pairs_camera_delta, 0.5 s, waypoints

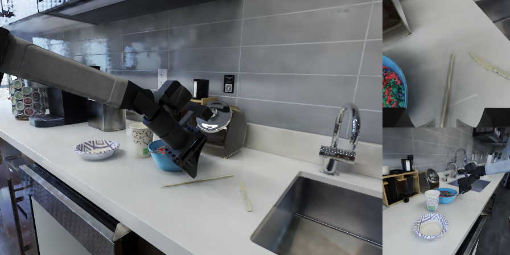R -5 119 591, 58 60 55, 50 27 -82, 31. Camera 293, 3 -97 -24

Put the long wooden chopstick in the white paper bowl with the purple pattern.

position x=+4 y=+27 z=+12 rotation rx=+1.1 ry=-0.4 rz=-0.3
